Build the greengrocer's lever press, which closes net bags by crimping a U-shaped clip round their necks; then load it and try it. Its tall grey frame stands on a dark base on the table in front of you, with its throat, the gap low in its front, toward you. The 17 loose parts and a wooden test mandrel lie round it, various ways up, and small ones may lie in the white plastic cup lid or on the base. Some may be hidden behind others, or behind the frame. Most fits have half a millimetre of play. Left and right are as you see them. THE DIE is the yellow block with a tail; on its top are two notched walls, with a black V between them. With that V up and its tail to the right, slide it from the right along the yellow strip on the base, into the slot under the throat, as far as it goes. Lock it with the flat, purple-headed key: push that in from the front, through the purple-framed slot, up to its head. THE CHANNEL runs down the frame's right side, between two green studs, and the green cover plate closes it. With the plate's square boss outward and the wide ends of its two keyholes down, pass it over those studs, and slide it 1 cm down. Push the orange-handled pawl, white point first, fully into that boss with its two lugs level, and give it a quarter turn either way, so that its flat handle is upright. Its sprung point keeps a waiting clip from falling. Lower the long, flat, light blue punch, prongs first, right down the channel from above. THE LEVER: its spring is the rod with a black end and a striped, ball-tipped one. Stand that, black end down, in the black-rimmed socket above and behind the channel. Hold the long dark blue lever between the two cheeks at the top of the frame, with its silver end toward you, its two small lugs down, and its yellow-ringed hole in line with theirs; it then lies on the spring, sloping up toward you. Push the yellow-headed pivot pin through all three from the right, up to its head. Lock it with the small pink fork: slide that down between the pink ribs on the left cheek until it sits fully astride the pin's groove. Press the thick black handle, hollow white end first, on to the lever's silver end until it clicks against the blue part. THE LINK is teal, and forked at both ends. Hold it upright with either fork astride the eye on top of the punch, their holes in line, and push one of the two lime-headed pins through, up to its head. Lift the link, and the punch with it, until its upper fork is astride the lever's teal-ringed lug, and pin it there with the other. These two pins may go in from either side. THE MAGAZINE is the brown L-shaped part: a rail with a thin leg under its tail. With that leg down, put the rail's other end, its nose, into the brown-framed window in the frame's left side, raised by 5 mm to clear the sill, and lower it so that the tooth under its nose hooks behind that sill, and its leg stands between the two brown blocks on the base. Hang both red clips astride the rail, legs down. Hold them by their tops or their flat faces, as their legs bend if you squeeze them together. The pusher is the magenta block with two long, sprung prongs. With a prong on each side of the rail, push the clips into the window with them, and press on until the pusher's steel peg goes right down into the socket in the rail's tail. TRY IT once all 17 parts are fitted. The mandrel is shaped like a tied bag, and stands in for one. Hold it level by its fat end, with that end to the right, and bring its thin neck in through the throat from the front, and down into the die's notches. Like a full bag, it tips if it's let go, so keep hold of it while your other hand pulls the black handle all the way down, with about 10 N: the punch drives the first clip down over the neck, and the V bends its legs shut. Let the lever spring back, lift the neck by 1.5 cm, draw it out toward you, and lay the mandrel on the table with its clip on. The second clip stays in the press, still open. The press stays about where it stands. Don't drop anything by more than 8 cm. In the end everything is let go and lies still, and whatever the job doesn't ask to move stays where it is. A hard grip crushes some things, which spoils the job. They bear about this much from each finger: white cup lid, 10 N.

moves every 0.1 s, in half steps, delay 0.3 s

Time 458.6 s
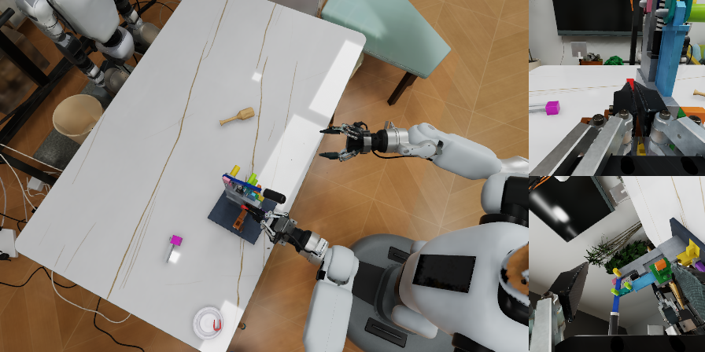C572 R539735354400504497505584447085e703748327 L486737304413500549549501587008e526726179

L501506502
L501508502e517530494
L501508502e522536491
L500512500
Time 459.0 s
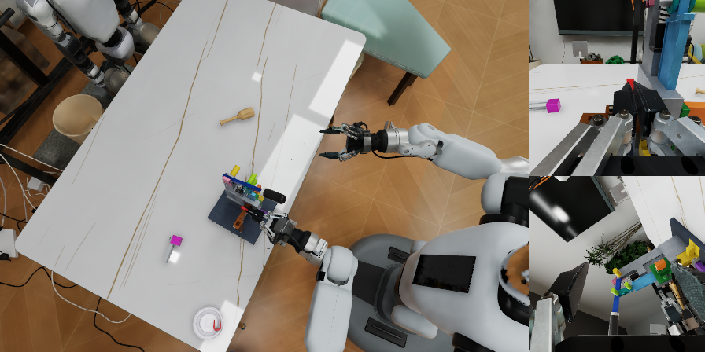C572 R539735354400504497505584447085e703748327 L486739303413500549549501587008e529730178

L501510502
L501512502
L503516501e520528495
L503516501e524534495
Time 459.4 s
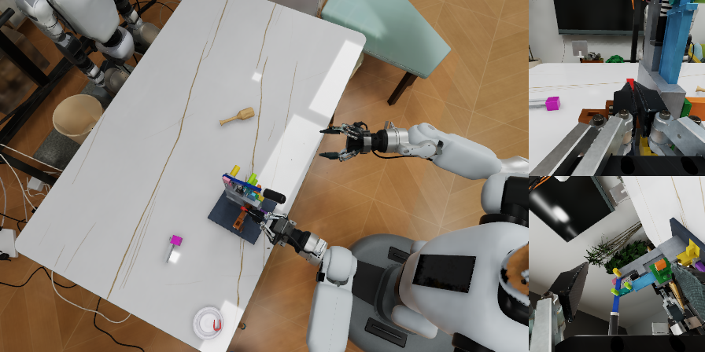C572 R539735354400504497505584447085e703748327 L486740303413500549549501587008e532735177

L502518499
L500514500
L502512504
L502510504e517522498
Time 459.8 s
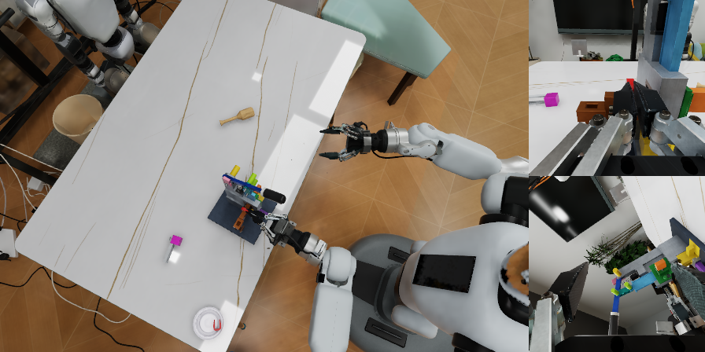C572 R539735354400504497505584447085e703748327 L486743303413500549549501587008e534738176

L502504504e516520497
hold
hold
hold
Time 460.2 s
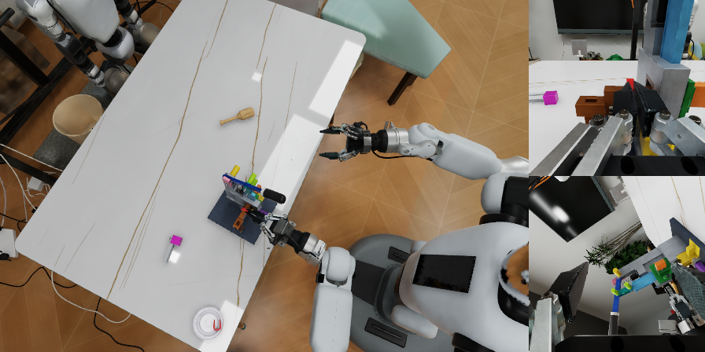C572 R539735354400504497505584447085e703748327 L486745303413500549549501587008e536740176

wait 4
L500502500500500500514
L500502500500500500508
L500500500500500500505
hold
hold
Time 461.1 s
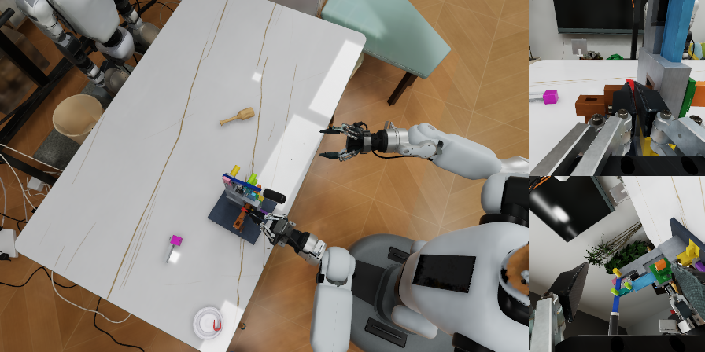C572 R539735354400504497505584447085e703748327 L486745304413500549549501587015e536741176

hold
L517500490
L533500482
L520502455488508493500
L496500431478516486500e517446388
L444484411476518487500e523412363
